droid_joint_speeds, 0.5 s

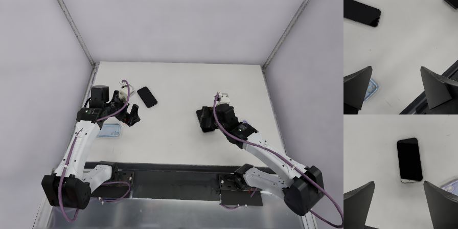R joints 36 59 41 -22 17 24, 266 -159 152, 77 20 -61, 13 -98 -15, 90. L joints -5 59 54 -40 31 20, 260 212 200, 55 -55 -63, -64 -76 11, 90. Camera -168 14 949, 49 2 -87, 3 -100 0

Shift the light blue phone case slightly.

[-0.08, 0.13, -0.11, 0.24, -0.08, -0.12, 0.00, 0.27, 0.23, 0.08, -0.32, 0.04, 0.83, 0.00]
